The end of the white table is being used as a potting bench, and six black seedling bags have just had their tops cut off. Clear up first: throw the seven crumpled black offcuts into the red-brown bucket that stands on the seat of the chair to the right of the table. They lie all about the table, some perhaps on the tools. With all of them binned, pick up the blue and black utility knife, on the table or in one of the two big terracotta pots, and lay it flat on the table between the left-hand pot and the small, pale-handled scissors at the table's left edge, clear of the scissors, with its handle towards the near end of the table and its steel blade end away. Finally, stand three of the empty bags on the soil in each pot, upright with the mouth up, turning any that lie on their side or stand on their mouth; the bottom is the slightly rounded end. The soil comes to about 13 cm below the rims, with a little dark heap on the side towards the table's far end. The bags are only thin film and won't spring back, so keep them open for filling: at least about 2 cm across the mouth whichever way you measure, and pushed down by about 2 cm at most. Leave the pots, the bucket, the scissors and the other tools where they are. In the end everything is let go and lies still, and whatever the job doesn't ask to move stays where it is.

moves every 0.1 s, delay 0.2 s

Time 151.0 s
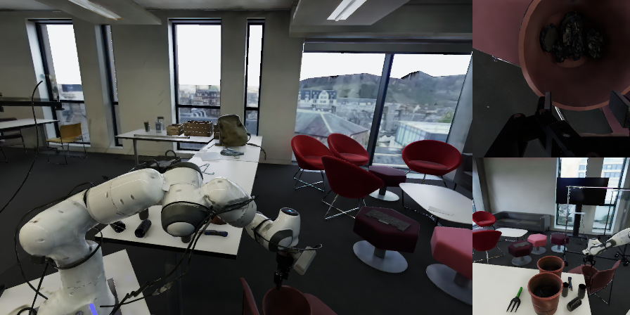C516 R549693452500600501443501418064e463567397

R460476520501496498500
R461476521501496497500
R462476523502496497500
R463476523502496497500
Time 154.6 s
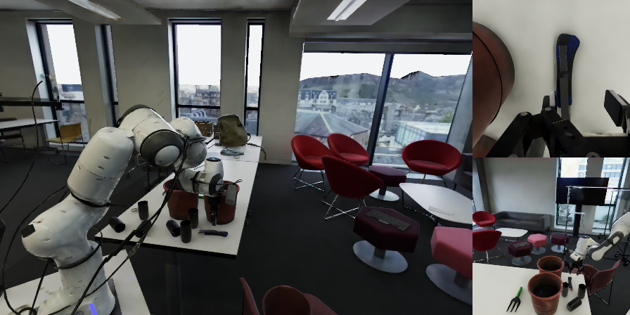C516 R475660511501599515493515401055e439530411

R506503506502504500500
R507503506502504500500
R507503506502504500500
R506503506502503500500
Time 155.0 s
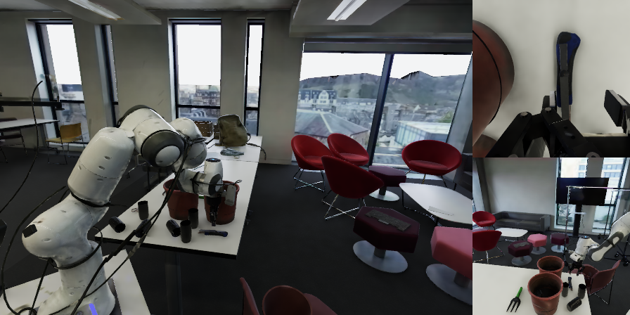C516 R475661511501599515493515401055e440530411

R504502506
R502501505
R501500503
hold
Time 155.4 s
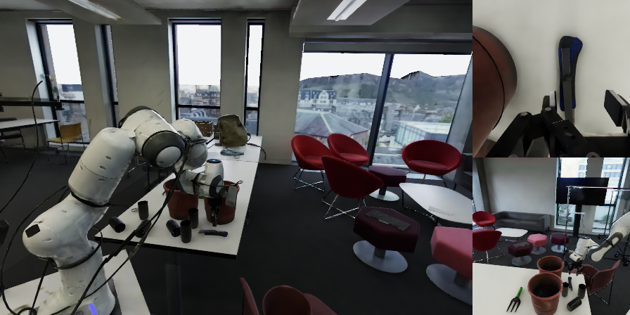C516 R477662512501599516490516402055e440531412

hold
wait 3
R498512503503499499500
R496524507506498499500
R494534508507498499500
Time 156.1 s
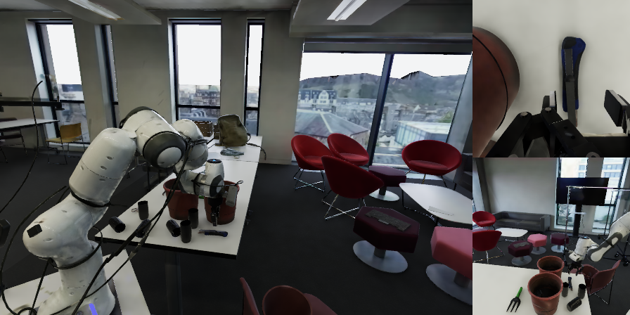C516 R477662513502599517490517402055e441532413

R491540509507498500500
R492539508505499501500
R495536509
R498526508
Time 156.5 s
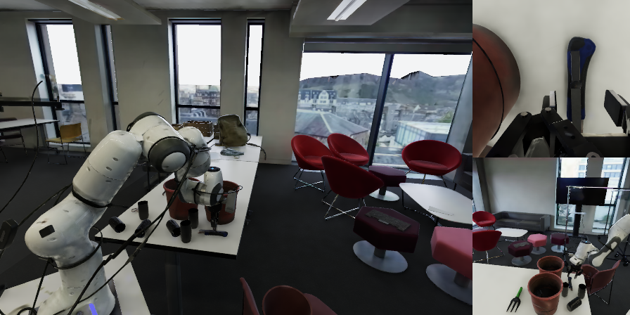C516 R476672515502597524492524403055e444536416

R501518508
R502512507
R502508505
R501506504
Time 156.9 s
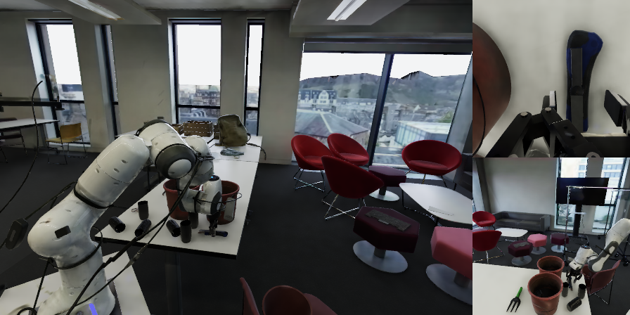C516 R475680516501597524492524403055e447541419

R501505503
R501502502
R501500502
R501500501500500499460
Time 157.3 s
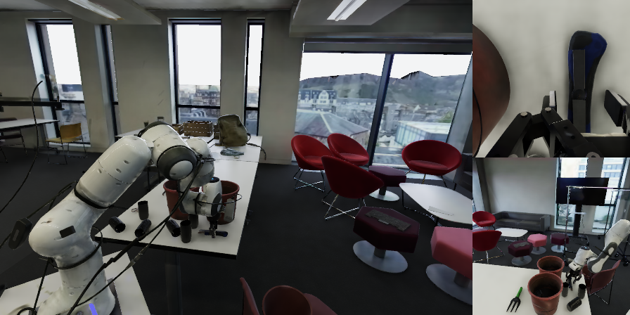C516 R475681517501597524492524403055e447542420

R501500501500500499460
R500501501500500499460
R500501501500500500460
R500501501500500500468
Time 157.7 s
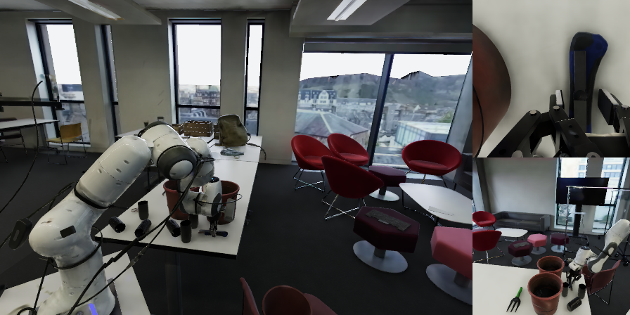C516 R475681517502597524492524403032e447542420

R500501500500500500474
R500501500500500500474
R500501500500500500474
hold
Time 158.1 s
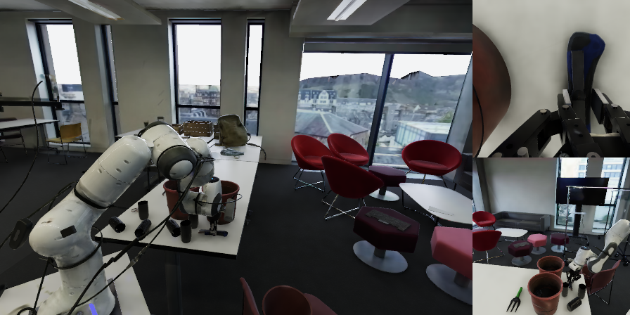C516 R475681517502597524492524403026e447542420

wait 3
R500500500
hold
hold
R500499500
R500478497
R499456494
R499457494
R499464489
R496478486497498499490
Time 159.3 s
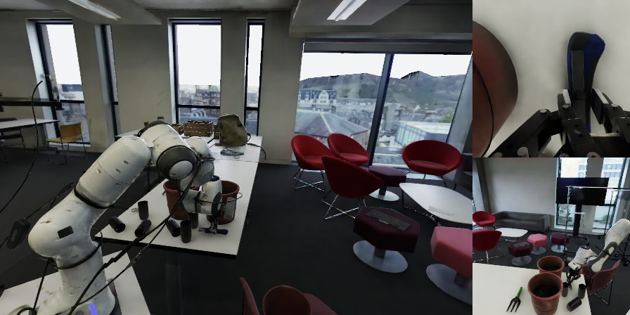C516 R476675519502596527490527404026e447541419

R493487486497497500490
R492490488497497500490
R493490489497497500490
R496490490498498500490
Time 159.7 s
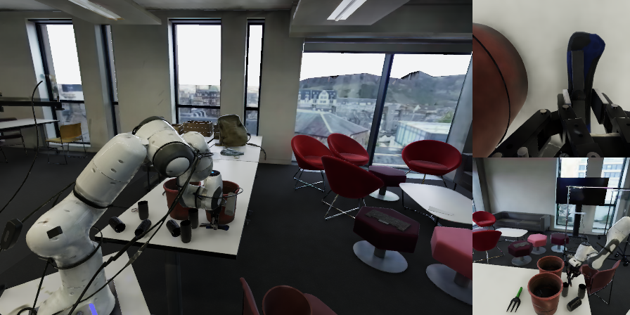C516 R476672518502596527491527404026e445538416

R498492493
R499495495
R500499498
hold
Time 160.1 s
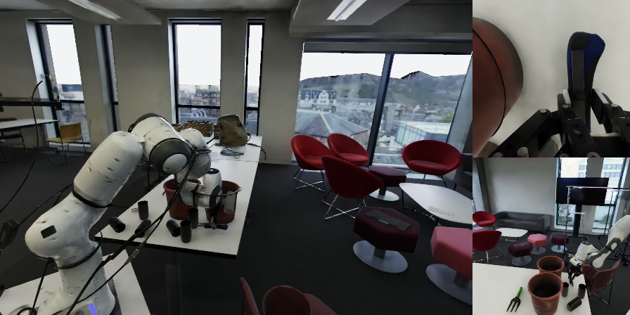C516 R475670516502597525492525403026e444536415

R500502502
R501502503
R501502503
R501502503
R501502503
R501502503
R501502503
R501502503
R488484500500504501490
R475466497499509502490
R462449497498513502490
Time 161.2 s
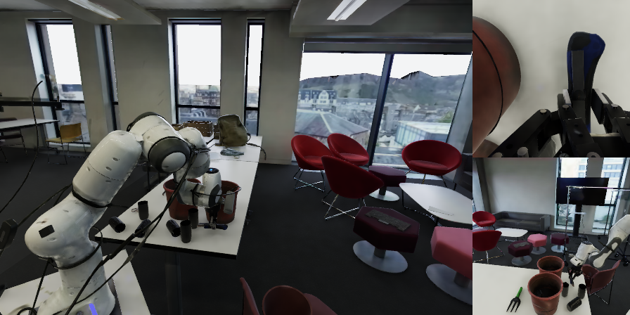C516 R473668516501597525491525404026e441533414

R455439493496516501490
R452437492494518500490
R451440492493519500490
R452445493492520499490
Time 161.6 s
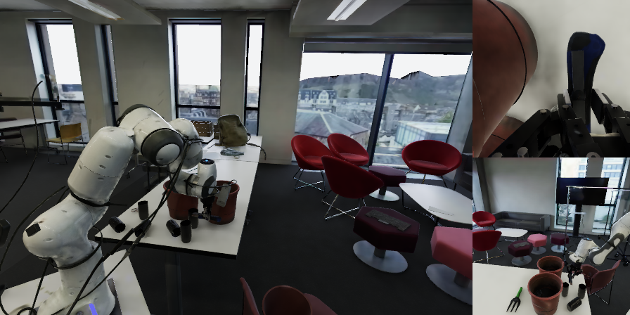C516 R462654521498596527479526406026e434526413

R453449495492521499490
R454453498493522499490
R455455500493522499490
R460465501493522498490
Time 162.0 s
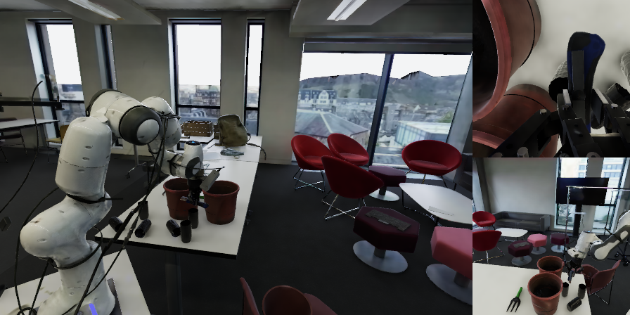C516 R445637525497597524462521410026e417516412

R466475502492521496490
R472482504493520495490
R474486510493520495490
R474488516494520495490e501502508
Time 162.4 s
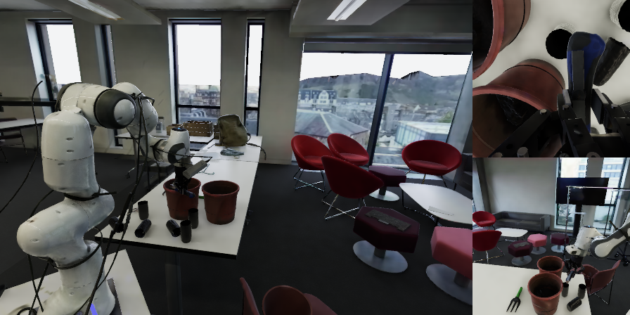C516 R430627529498598521447516417026e401510414

R471490521494521496490
R469494525496520499490
R468497526496520500490
R468499527496520501490
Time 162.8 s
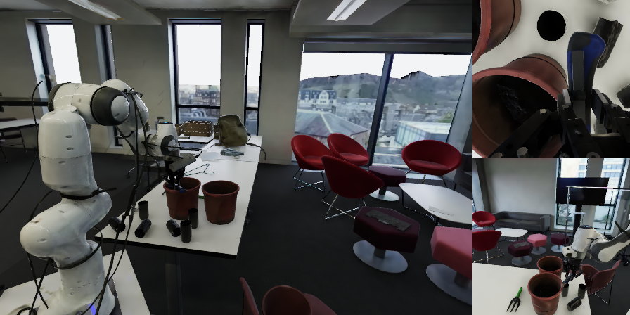C516 R420623535506599515434515427026e398511417

R468501527496520501490
R467502528497519500490
R468503529497519500490
R467504529497519499490
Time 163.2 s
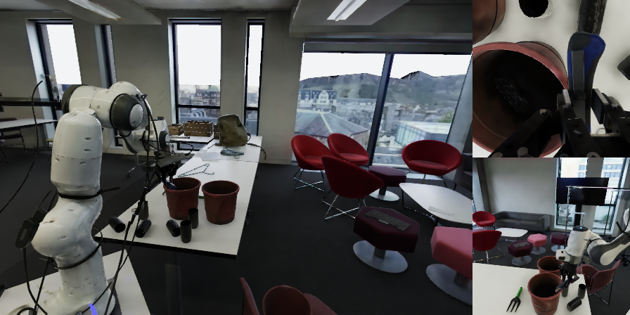C516 R407623542507599511422512438026e403514423

R467505529497519499490
R467506530497519499490
R468509531497519499490
R469512532497519499490
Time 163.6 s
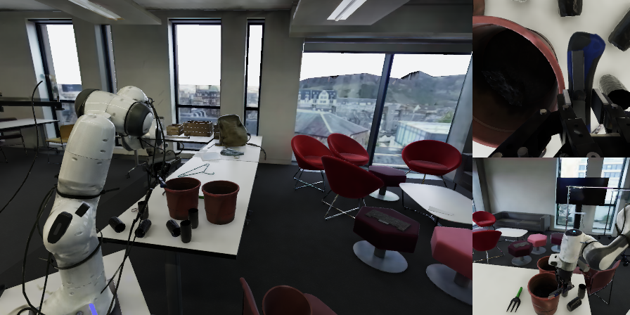C516 R395623549507600507413509451026e406519432

R471515533498519499490
R475522535498519499490
R480527536498519499490
R484531537498519499490
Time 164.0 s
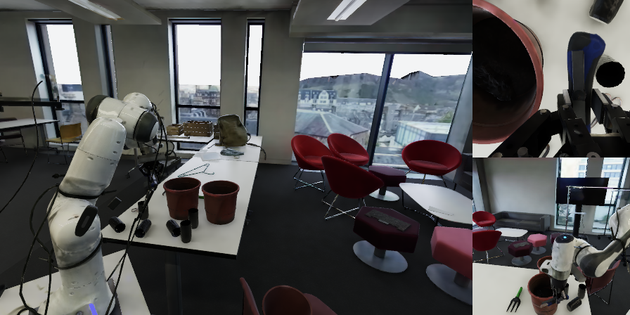C516 R383627556506600504406507466026e407525443

R488535537498518499490
R491537538499518499490e488541542
R492538537499518499490e486541540
R493540536499517499490
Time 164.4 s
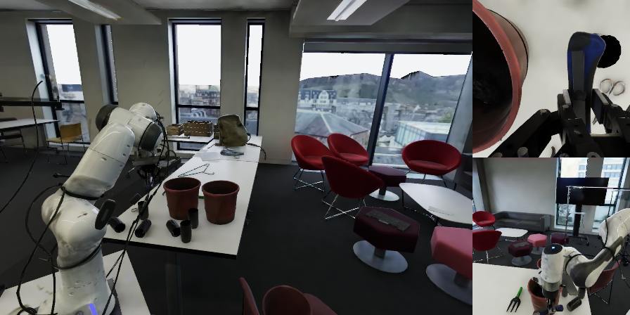C516 R377636565503600500402503481026e406535454

R493540535499517499490
R494540533500517499490
R496543529500516499490
R497545525501516499490
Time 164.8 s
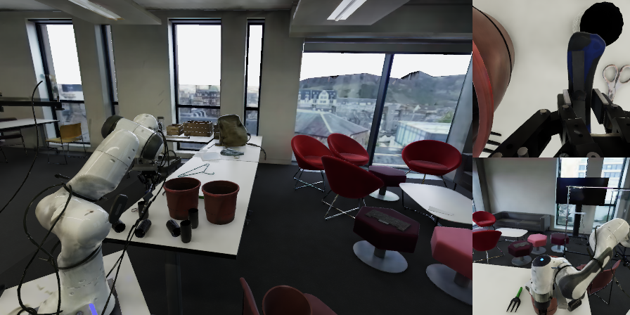C516 R373649573500600498400500495026e404546463

R497546523502515499490
R498547520503513498490
R499545517503511498490
R500541514504509498490
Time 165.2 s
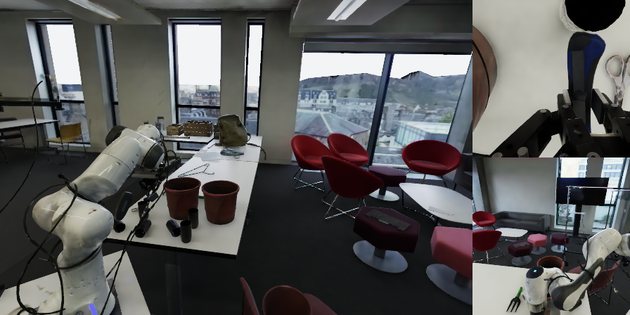C516 R371663576497600496400498508026e402556469

R502530513504507497490
R503524513504505497490
R504518512503504496490
R504516512503503496490
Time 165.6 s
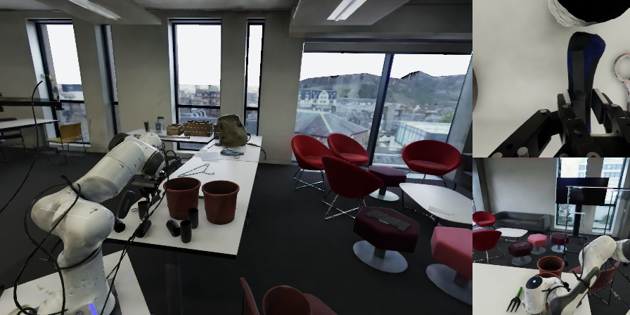C516 R369674577495600497401496513026e402563472

R504513512503503496490
R504512512504503496490
R504511512504502495490
R504509511504502495490e489505504
